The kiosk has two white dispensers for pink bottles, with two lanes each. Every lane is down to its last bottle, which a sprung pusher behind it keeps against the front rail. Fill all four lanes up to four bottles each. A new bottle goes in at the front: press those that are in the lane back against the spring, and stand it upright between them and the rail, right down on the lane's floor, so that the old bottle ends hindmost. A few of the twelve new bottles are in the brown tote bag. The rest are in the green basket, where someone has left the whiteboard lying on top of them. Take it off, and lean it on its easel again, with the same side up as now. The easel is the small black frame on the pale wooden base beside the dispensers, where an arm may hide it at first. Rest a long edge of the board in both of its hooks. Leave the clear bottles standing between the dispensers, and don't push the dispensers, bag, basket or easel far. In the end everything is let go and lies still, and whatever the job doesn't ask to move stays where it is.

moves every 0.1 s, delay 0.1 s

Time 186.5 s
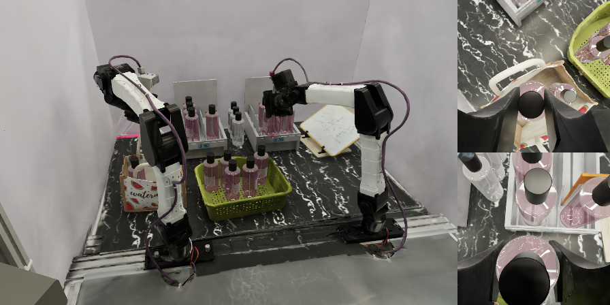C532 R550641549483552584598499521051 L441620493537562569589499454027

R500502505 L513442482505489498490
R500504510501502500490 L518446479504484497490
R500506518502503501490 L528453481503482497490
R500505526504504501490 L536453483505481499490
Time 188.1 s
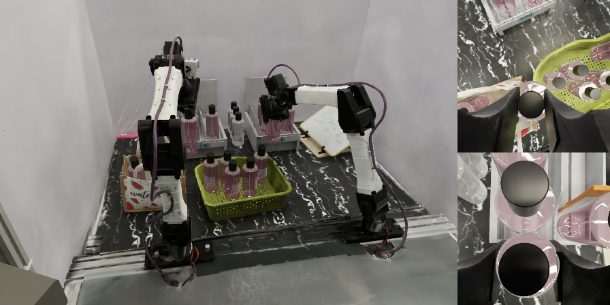C532 R550652559491560580598492517051 L473614501516568571598498479027

R495486550512505509490 L501498543513496500490
R495487549512504509490 L499498544514497500490
R494488548512504509490 L497500544514497499490
R495487544512504509490 L497490536514498499490
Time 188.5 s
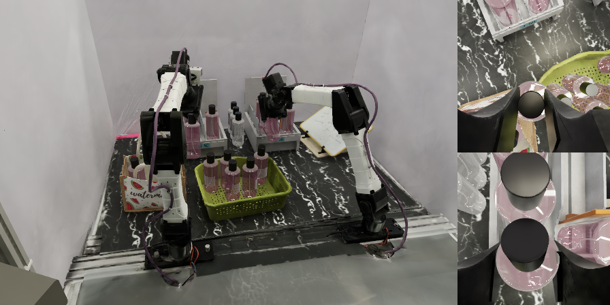C532 R549653565492559580598492516051 L474624511514569571598498482027

R494489541512504509490 L497491535515498499490
R494489537511503509490 L496493535515499499490
R493490533510502508490 L495498536514499499490
R493493529509502508490 L495506534513499499490
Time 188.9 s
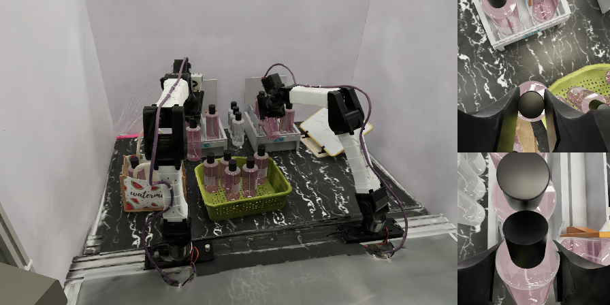C532 R548654570492558581599493515051 L473632518514568572598499483027

R494498525509502508490 L496509531513499499490
R496501522508502508490 L497505525514499499490
R496501517508501508490 L498498522515499499490
R496502512507501507490 L498491521516499499490
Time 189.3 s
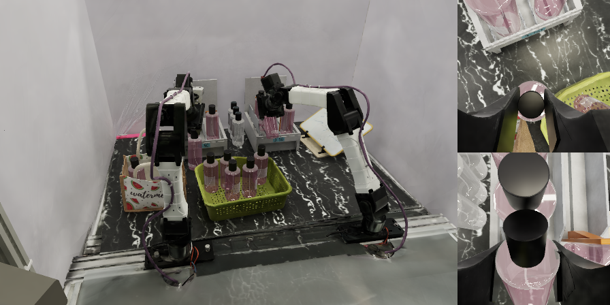C532 R547653571492556583599493514051 L473646523513570570599498483027

R497503508505500507490 L498487519515499499490
R497503505504500506490 L497484518515499499490
R497504502502500506490 L497481517514499499490
R497504501502500505490 L497479516513499499490
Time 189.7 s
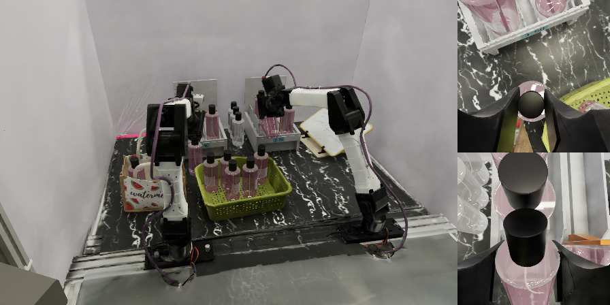C532 R547653572491552585599494514051 L473653523513568572599498483027

R497504499501500505490 L498478516513500499490
R497504497500500504490 L498478516513500499490
R497504495499499504490 L498480515512500499490
R497504494499499503490 L498480514511500499490
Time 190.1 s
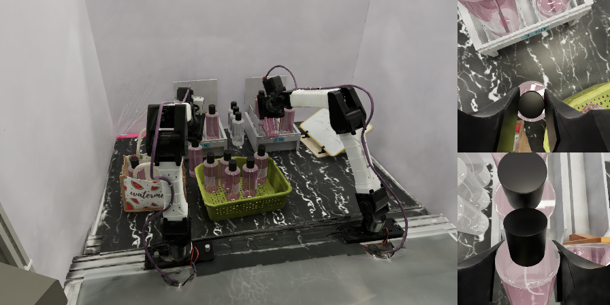C532 R547654571490551586599495514050 L473655524513567573599499483027

R497504494499499503490 L498478514511500499490
R497503495499499503490 L498475514511500499490
R498503495498499503490 L498474513511500499490
R498503496498499503490 L498474513511500499490
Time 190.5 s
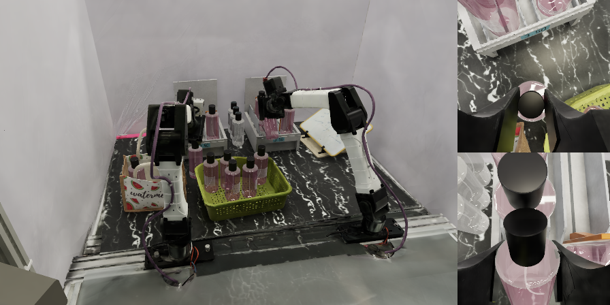C532 R547654571490550586599496514050 L473657524513567573599499483027

R498503496498499503490 L498474512511500499490
R497503496498499503490 L498474512510500499490
R497503495498499503490 L499476511509500499490
R497503496498499502490 L499478508508500499490
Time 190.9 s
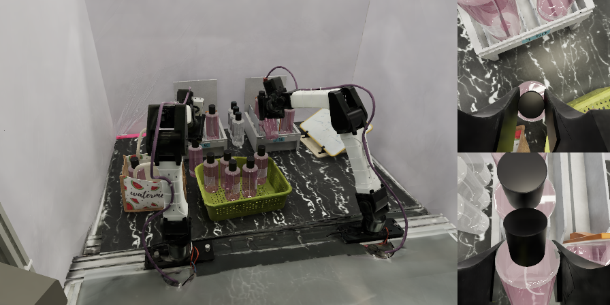C532 R547654571490550586599497514050 L473656526513565575599499483027

R497502496 L499480506507500499490
R498502497 L500482504505500500490
R499502498 L500484503504500500490
R500501498 L501487502503500500490
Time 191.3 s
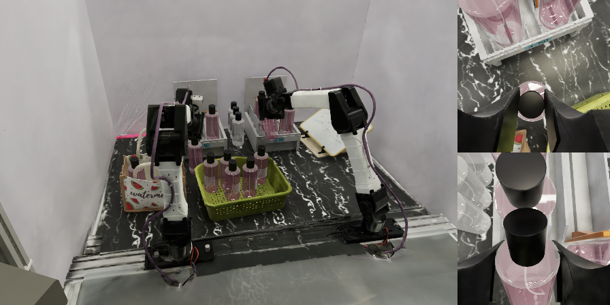C532 R547654570489550586599498513050 L472654527513562577599500483027

R500501498 L501490502
L501494501
hold
hold
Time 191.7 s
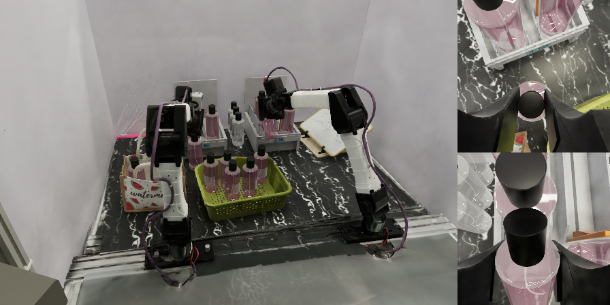C532 R547654570489551585599499513050 L472650528513559579599500483027

L501502499
L501502499
L501502499
L500502499
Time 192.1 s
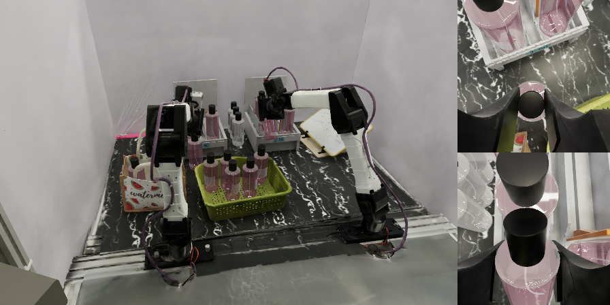C532 R547655570488552585599499514050 L472650528513559579599500483027

L500502499
L500502499
L500502499
L500502499
L500502499
hold
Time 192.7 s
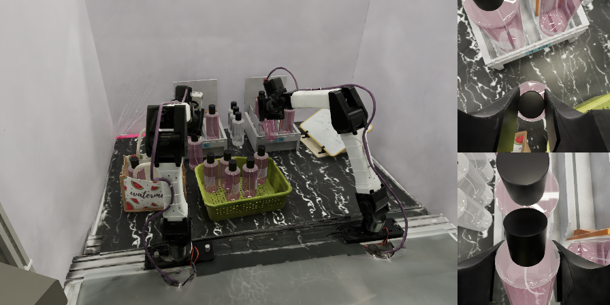C532 R547655570488552585599499514050 L472650528513560579599500483027

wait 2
L500504501
L500507502501500500490
L500512504502500500490
L501518507504500499490
L502521507504500499490
L502524506
L502520505
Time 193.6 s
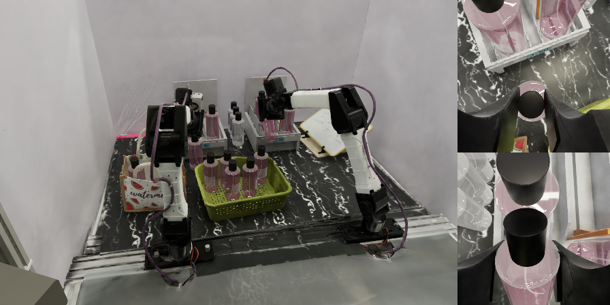C532 R547655569488552585599499514050 L472652529513557581599500484027

L501516505
L501517503499500500540
L501519501498500500540
L501521500497500500537
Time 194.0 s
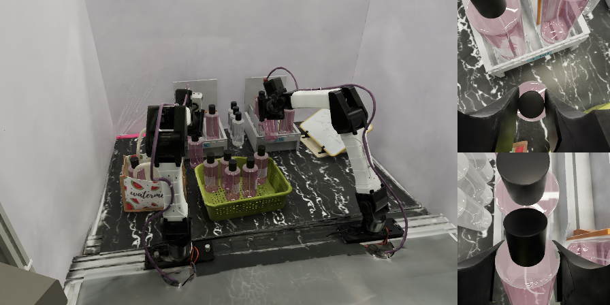C532 R547655569488552585599499514050 L472650530513553583599500484046

L501525496495500500500
L501528494493500500500
L501527493492500500500
L501519495494500500500
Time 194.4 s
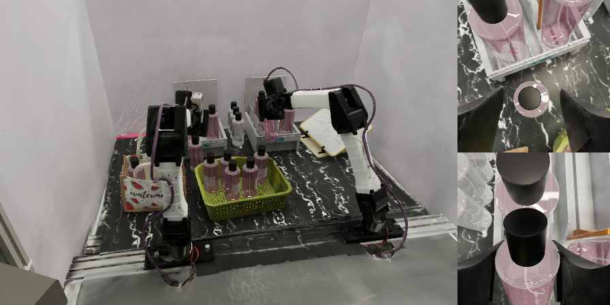C532 R547655569488552585599499514050 L472652531513553584599500484066

L501509496497500500500
L500503496
L500501497
L499499498
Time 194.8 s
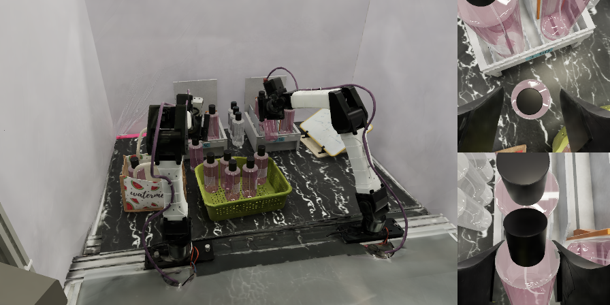C532 R547655569488552585599499514050 L473656530514556582599500484066

L499505503501500500500
L499511508502500501500
R501499498 L499525510501500501500
R501498494 L499537512500500501500
R501498493 L499534511
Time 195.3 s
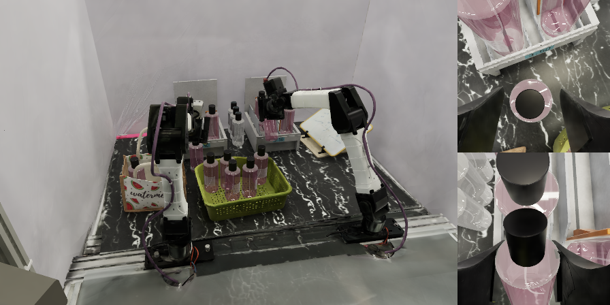C532 R547655569488552585599499514050 L473661531514557581599500484066

R504497487 L499527507500500501500
R504496480 L499517505500500501500
R504494475 L499506505
R501489473502500502490 L499502505
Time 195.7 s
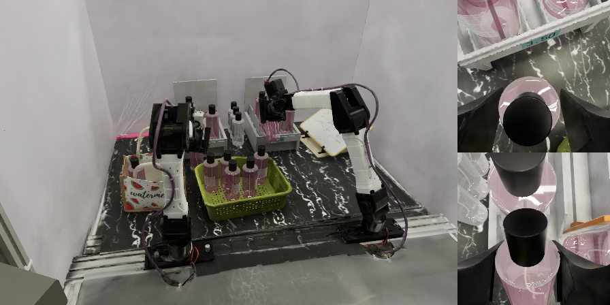C532 R549657566490554584599497514050 L473672531514561578599499484066

R499483474503500503490 L499501504
R499480475504501504490 L499500505
R500477477505501505490 L499500505502500501460
R501477477505502506490 L499500505502500501460
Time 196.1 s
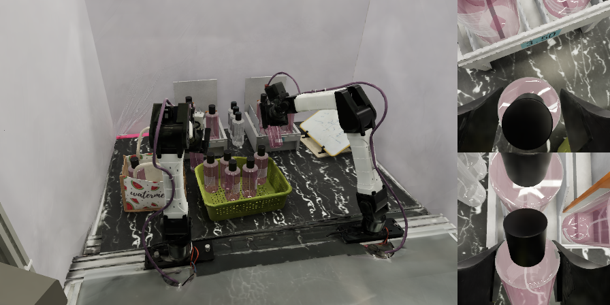C532 R550657558490556582599494516050 L473672531514561578599499484060

R501478479506502506490 L499500504502500501460
R499480481506502506490 L499500503502500501460
R498486488509501506490 L499500502501500501460
R496491495513501507490 L499500502501500501460
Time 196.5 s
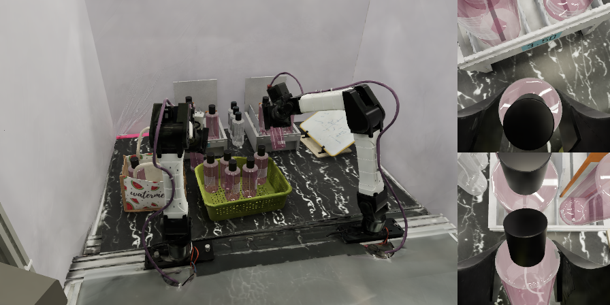C532 R551655551490556582599494516050 L473672531514560579599499484052

R498493500521501508490 L499488501501499500490
R497489503528500509490 L499476501
R496479506531500510490 L500461501501496500490
R492465509532500511490 L499447502502493500490
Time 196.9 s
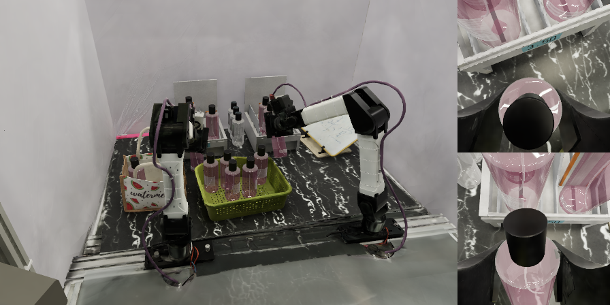C532 R553663547490548587599492515050 L473672532513560579599499484052

R490453512533500513490 L499433503505491500490
R491452510528500512490 L499431506508492499490
R494457507525500511490 L497421509511489499490
R496462504523500510490 L495418510512486499490
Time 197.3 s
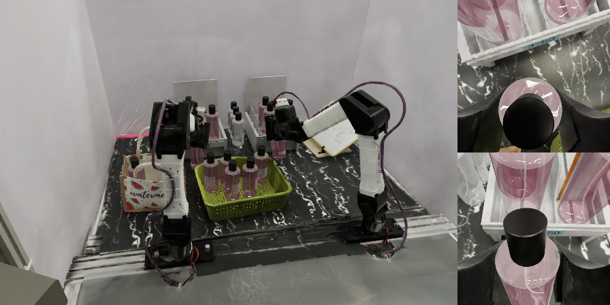C532 R553660549488529595599493515050 L473666531508564576599500489052

R497466502521499509490 L494420509511484499490
R497474501518499508490 L491423509511483499490
R497480501514499508490 L488429507510483499490
R497486500512499507490 L485436506510484499490
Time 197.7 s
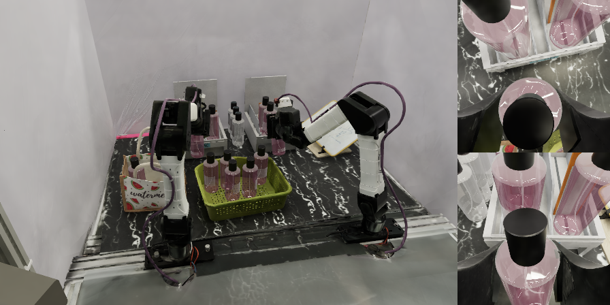C532 R553656550487515598599494514050 L473654534498562579600501501052

R497491499509498506490 L487446504509487499490
R497499499507498505490 L489455503509490499490
R496503500505498504490 L492461502509493499490
R495506500505498504490 L493462503509494499490
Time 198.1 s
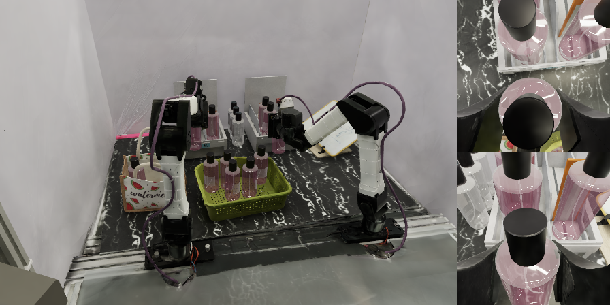C532 R554655550487510599599496514050 L470648535490561579599502511052

R496507500504498503490 L494461505510495499490
R496505499504498504490 L494461506510495499490
R496503499504498504490 L493462507511496499490
R496502499504498504490 L491464508511496499490
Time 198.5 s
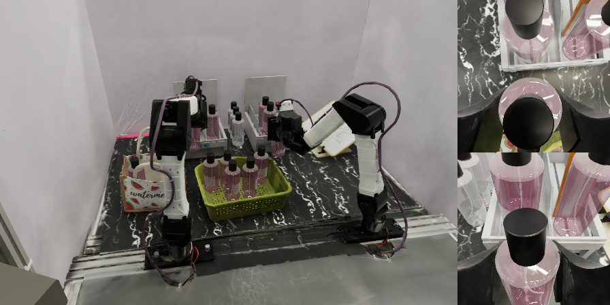C532 R554658550487510599599495514050 L469648535488561578599502513052

R496502499504498504490 L491466508511497499490
R496502499504498504490 L492466508511497499490
R496500499504498504490 L494466508511497499490
R496498499504499504490 L494466508511497499490
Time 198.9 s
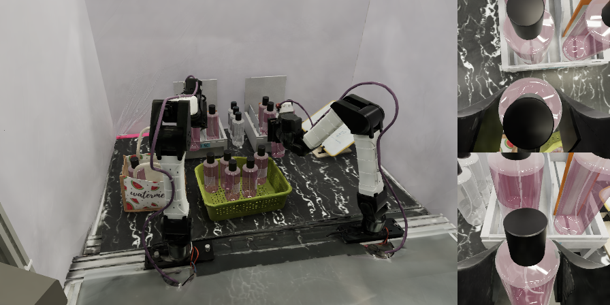C532 R554659550487509599599496514050 L469647535488561579599502514052

R496497499504498504490 L494466508511497499490
R496497499504498503490 L494466508511497499490
R496497499503498503490 L494466507511497499490
R495496500503498503490 L494468507510498500490
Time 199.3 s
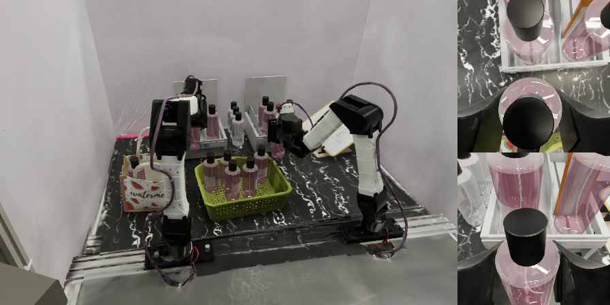C532 R554660550487508599599496514050 L469647536488560579599502514052

R495494500502499502490 L495470505509498500490
R496495500 L497472504508499500490
R497498499 L498478502506499500490
R498499500 L500487500503500500490
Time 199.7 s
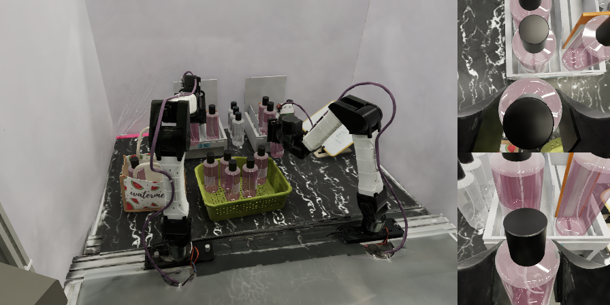C532 R553659550486506599599498514050 L468641537486555583599501516052

hold
L500507499
L500509499
L500509499
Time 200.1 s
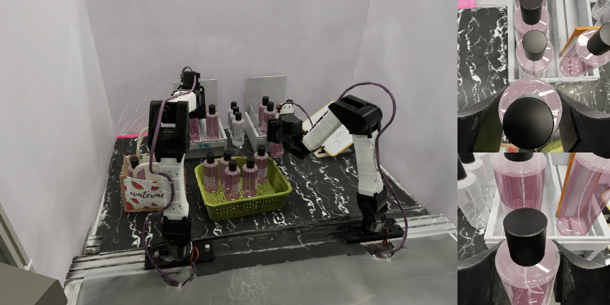C532 R553659550486506599599498514050 L468637538486551585599500516052

L501509499
L501509499
L501509499
L501509499
L501508499
L501508499
L501507500
L501506500
